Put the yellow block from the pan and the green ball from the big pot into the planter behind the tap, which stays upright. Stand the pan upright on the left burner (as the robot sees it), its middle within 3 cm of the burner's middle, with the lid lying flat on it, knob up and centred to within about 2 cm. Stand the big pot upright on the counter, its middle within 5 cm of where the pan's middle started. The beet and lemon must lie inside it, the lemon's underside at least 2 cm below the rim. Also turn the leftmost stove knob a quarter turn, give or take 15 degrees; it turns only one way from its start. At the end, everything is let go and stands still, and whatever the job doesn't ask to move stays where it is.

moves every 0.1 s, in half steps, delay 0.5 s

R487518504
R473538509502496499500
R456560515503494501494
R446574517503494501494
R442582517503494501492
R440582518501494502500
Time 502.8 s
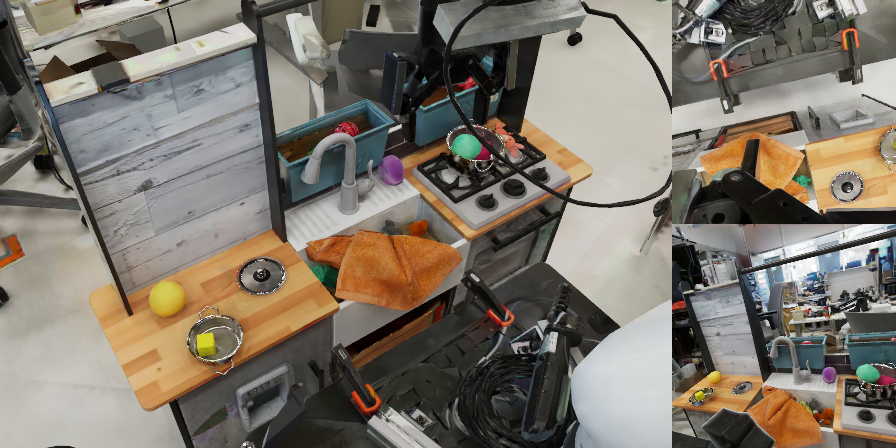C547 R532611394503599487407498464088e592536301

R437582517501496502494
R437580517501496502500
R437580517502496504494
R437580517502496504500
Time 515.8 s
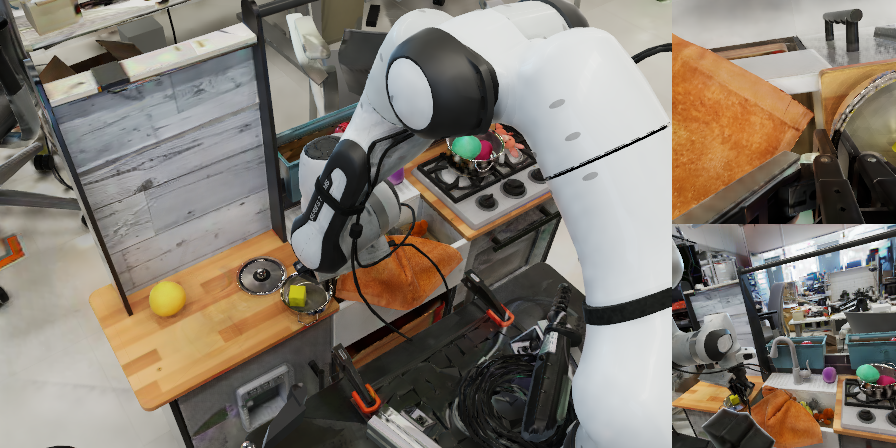C547 R498740441501600501409501458009e539583388

R501494497
R503494496
R503496496
R505496496
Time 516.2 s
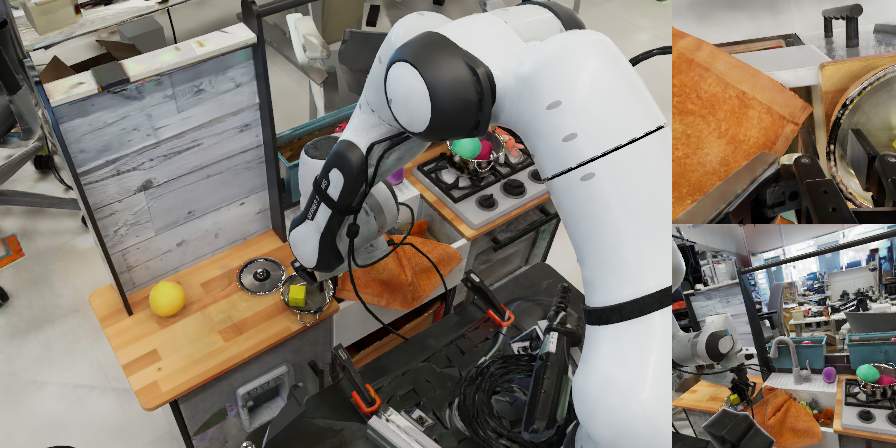C547 R497740442500600501410500457027e539584388

R503496496
R503494496
R502494499
R502494499
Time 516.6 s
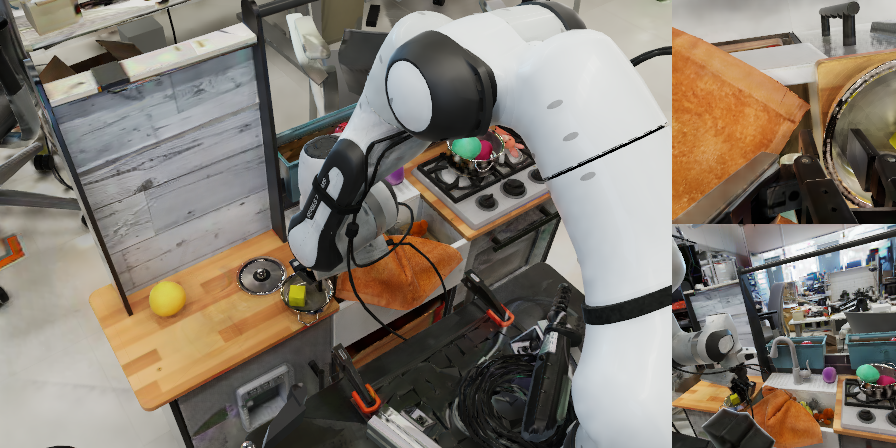C547 R497740442499600501410500457027e539584389

R502494499
R502496499
hold
hold
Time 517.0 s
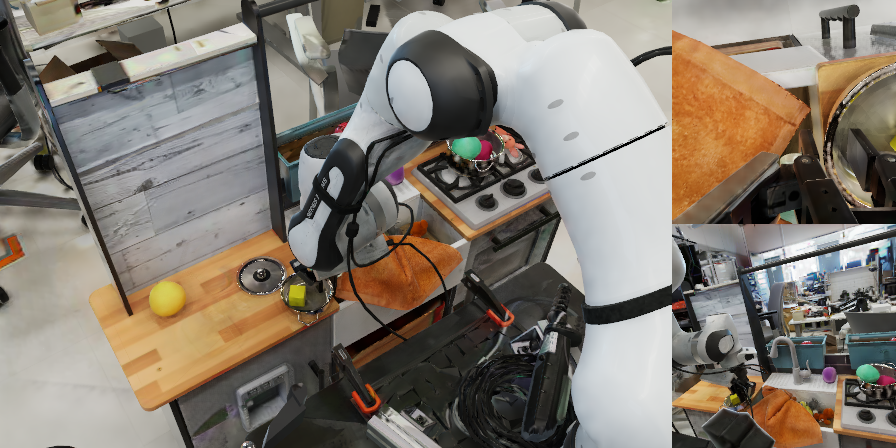C547 R497740442500600500409500457027e540584389

hold
hold
hold
hold
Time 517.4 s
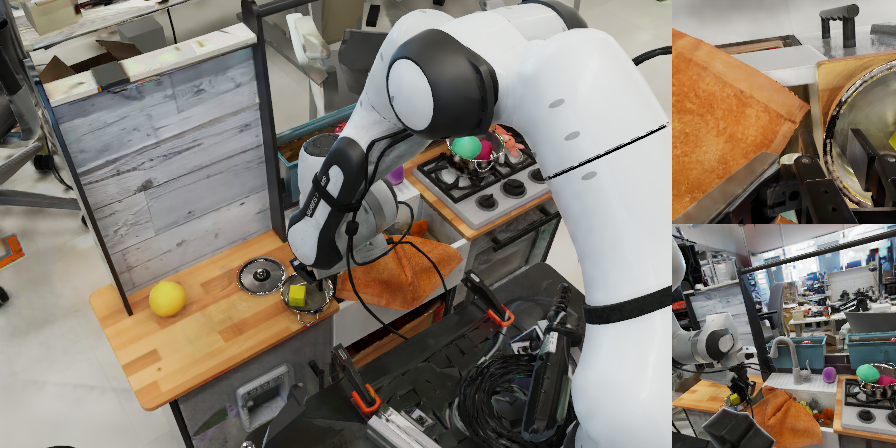C547 R497740442500600500409500457027e540584388

hold
hold
hold
hold
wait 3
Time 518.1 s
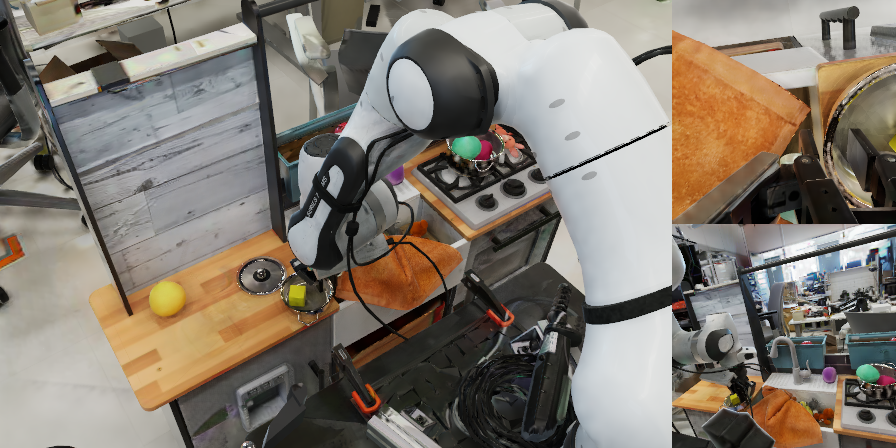C547 R497739442500600500410500457027e540583388

R501484497
R505466496
R504436494500496500500
R502412495500494500500
R496414491500480500500
R491424487499466498500
R487446482499456498500
R487464482499452498500
R486478485497450499505
R485484487497450499505
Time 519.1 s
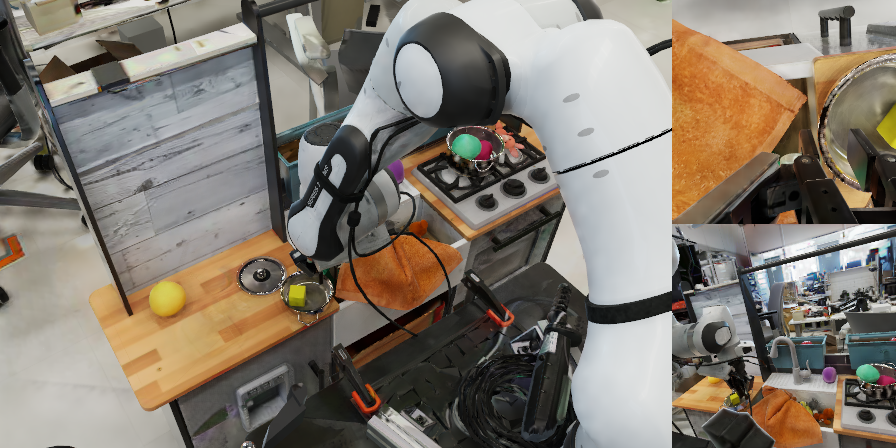C547 R497730442499600501411500454027e541577386

R485488492499450498506
R484490494500448500500
R481494494500448500500
R479496494500450500500
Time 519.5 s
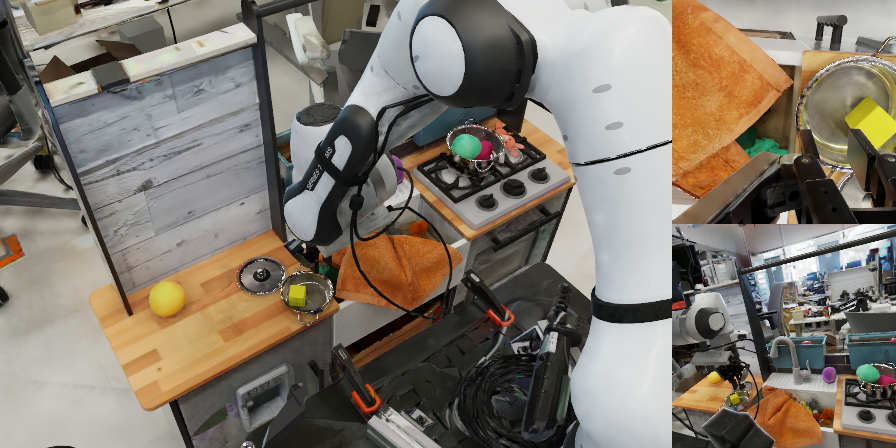C547 R494723439500600500424500435027e544571384

R480498496500450500500
R479500497499450498500
R485502501501464497500
R484504503502466499500
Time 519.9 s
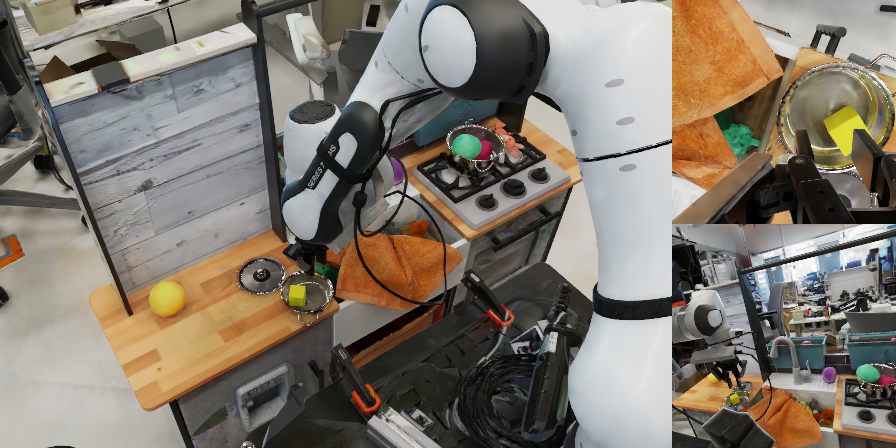C547 R492721438499600500443499418033e546570384

R480508505502464499500
R483508506500470500500
R480510505500468500505
R478512506500464500505
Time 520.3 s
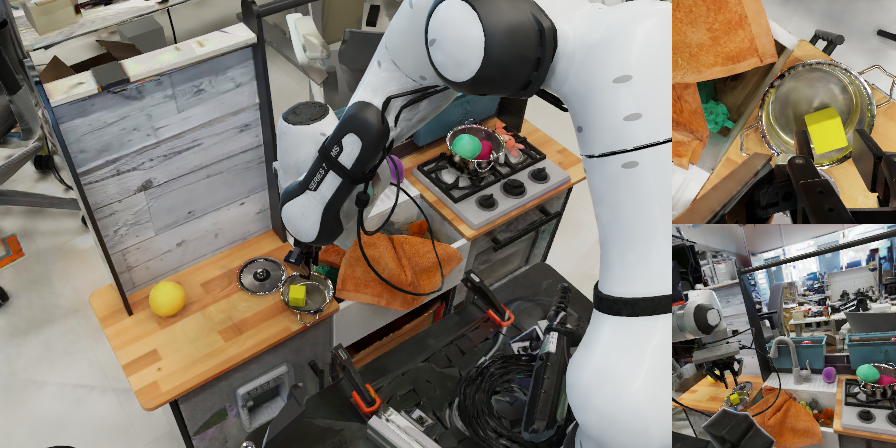C547 R489720435500600499465499406033e547570384

R480514510500472500500
R483514511500484500500
R486516513500492500500
R487516515
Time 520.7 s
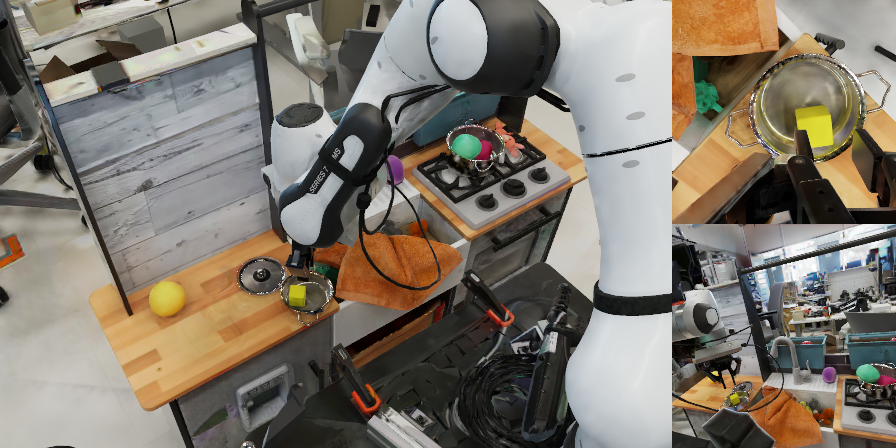C547 R488720434500600500483500401037e547570385

R489516514
R489516514
R490516512
R491512509
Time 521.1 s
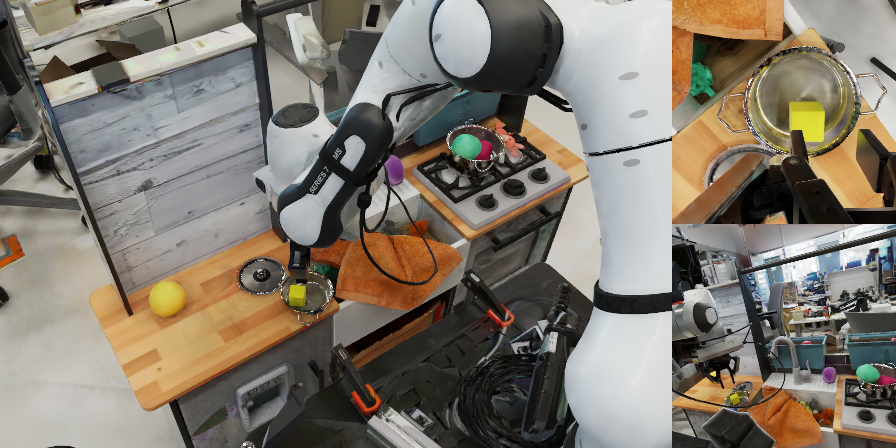C547 R487720434500600500492500400039e548570385

R494506505
hold
hold
R501496497
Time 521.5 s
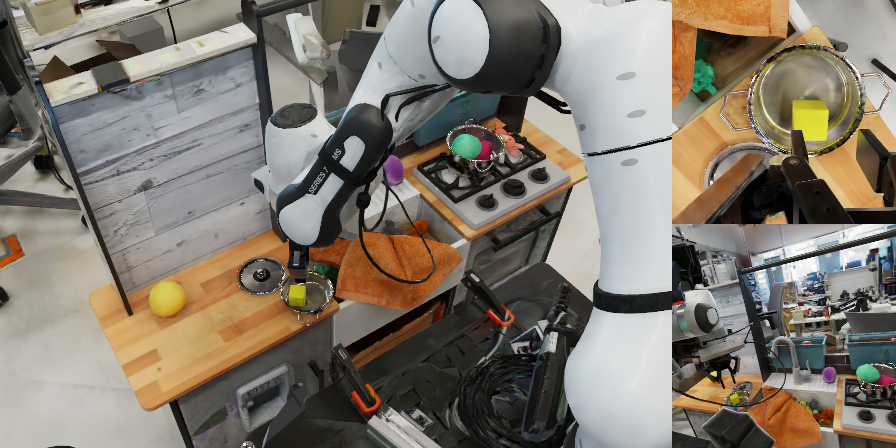C547 R486721435500600500493500400039e547571386

R503496496
R503496496
R503496496
R503496496
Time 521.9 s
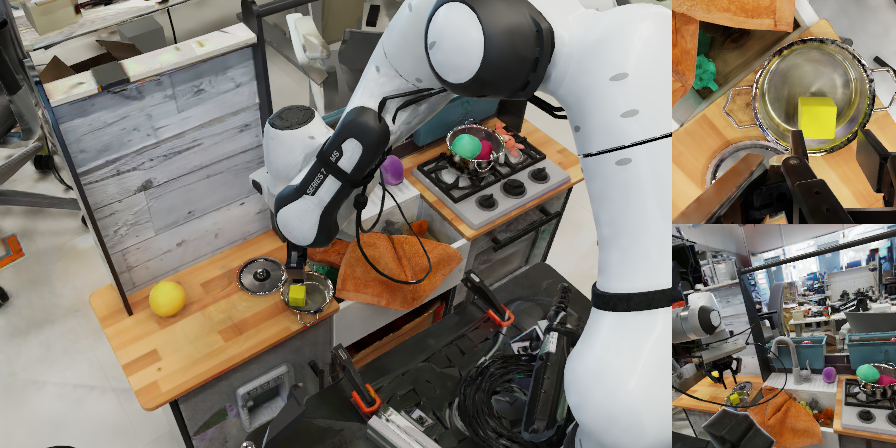C547 R485722436500600500493500400038e547573387

R503496496
R503496496
R503496496
R503516501500498500500
R500534504500496500500
R499552507500494500500
R496564511500494500500
R493566517501494502500
R489554519502494504500
R486548518504494503500
R486542518504496505500
R486540516504496505500
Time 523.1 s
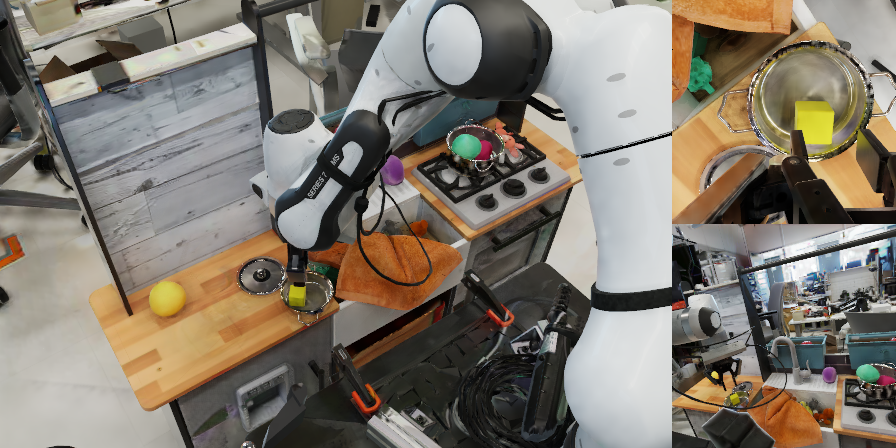C547 R486725435501600499495499400038e547575388

R487536515504496505500
R489536514504496505500
R491536513506496504500
R490536512506496504500
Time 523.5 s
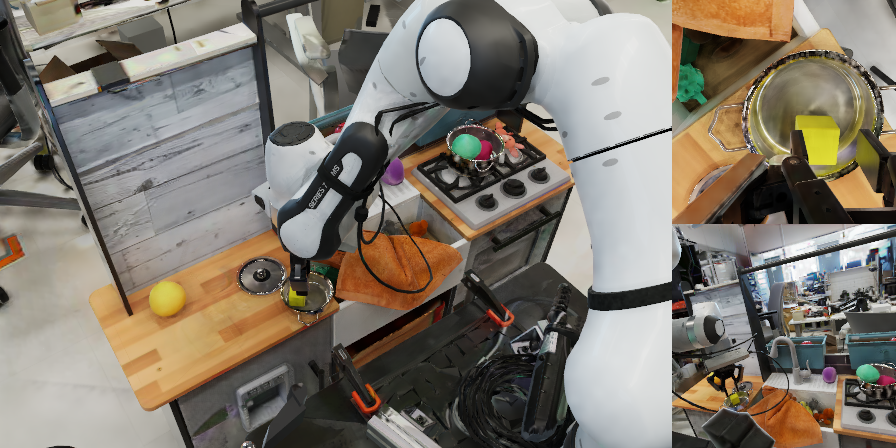C547 R486731435502600498496498400038e546579390

R490532512506498504500
R488526512
R488520512
R489518514
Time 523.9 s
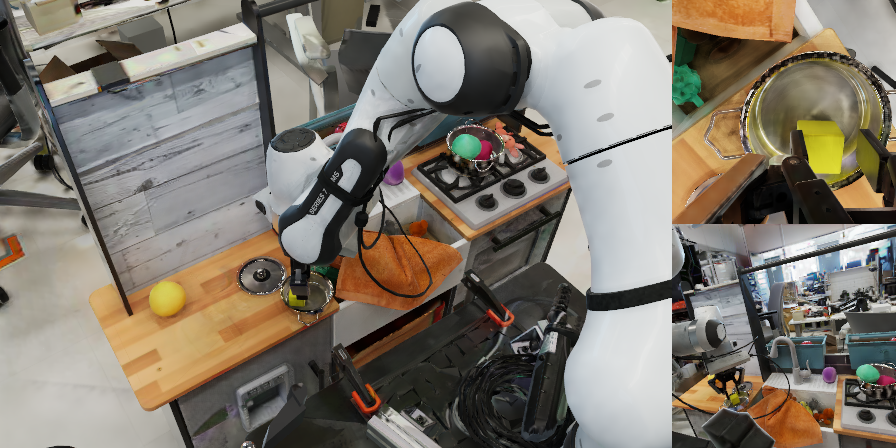C547 R487734435501600498496498400038e545582391

R489516514
R490516512
R492512506
R495506503500500500461
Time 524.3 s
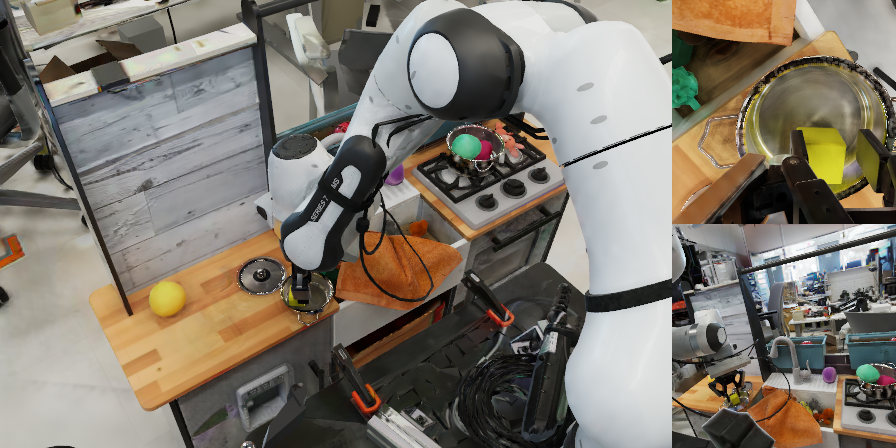C547 R487736434501600498496498400038e544583391

R498502501500500500461
R501498502498500501465
R502498499498500501471
R504498498497500499471
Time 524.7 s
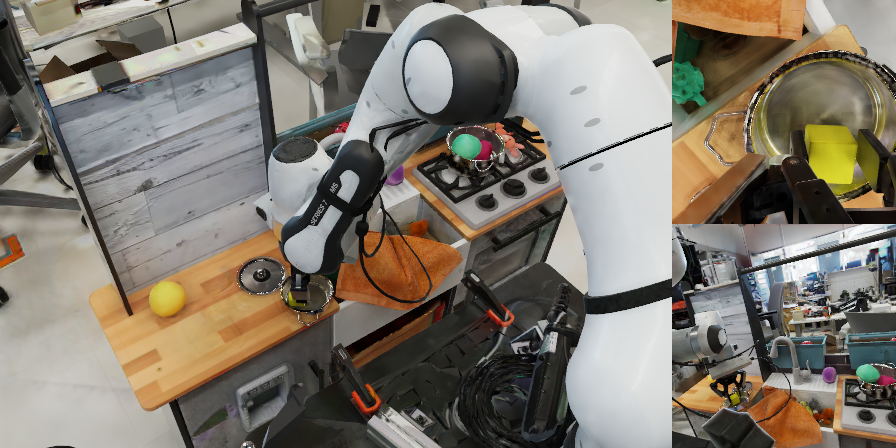C547 R486738436500600500497500400038e543584391

R504498498497500499471
R504498498
R504498498
R503498496
